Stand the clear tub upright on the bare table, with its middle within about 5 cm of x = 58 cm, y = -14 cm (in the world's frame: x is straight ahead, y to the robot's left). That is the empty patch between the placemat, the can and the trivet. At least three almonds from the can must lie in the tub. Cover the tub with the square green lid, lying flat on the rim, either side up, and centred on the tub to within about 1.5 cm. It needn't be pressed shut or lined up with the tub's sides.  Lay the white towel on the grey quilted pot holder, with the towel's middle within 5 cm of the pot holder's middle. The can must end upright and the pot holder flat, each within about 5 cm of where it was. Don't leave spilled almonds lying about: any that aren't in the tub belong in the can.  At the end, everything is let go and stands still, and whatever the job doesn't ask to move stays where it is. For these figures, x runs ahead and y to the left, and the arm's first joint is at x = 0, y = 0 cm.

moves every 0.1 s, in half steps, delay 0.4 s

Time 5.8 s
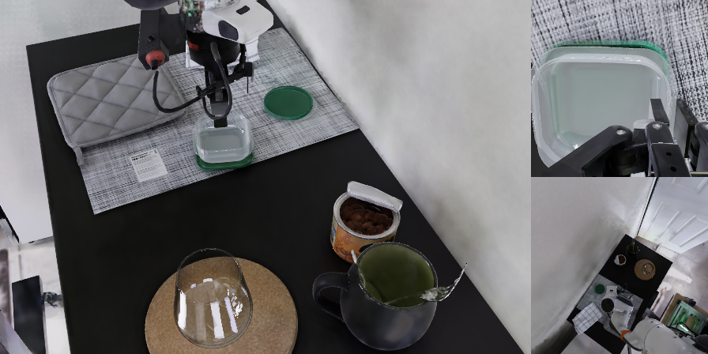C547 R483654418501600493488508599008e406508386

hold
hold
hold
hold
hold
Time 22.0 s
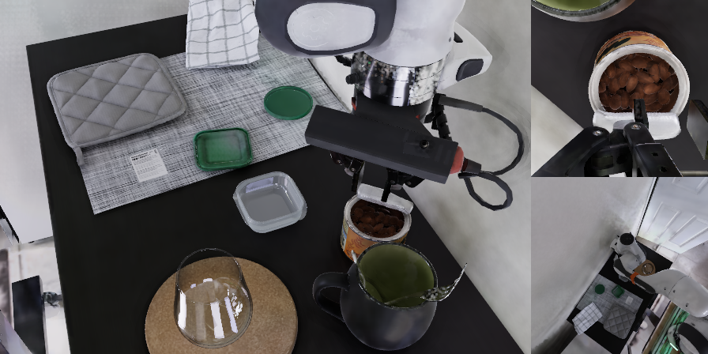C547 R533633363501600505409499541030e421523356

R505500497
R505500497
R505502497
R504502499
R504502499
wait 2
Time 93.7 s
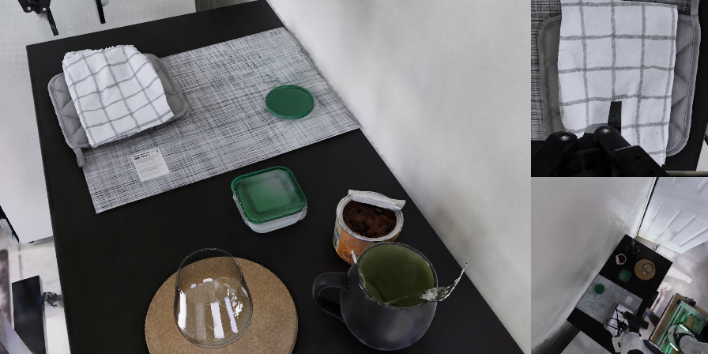C547 R434615425501600501410501457059e344487377

hold
hold
hold
hold
hold
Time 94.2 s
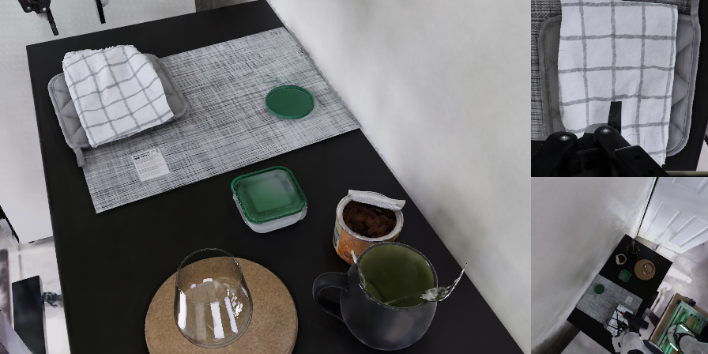C547 R434615425501600501410501457059e344487377

hold
hold
hold
hold
hold
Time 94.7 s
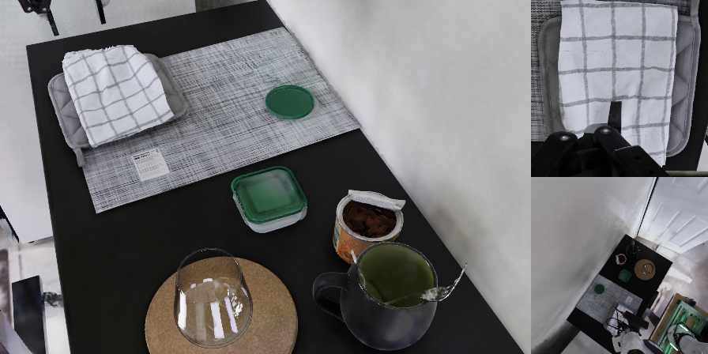C547 R434615424501600501410501457059e344487377

done
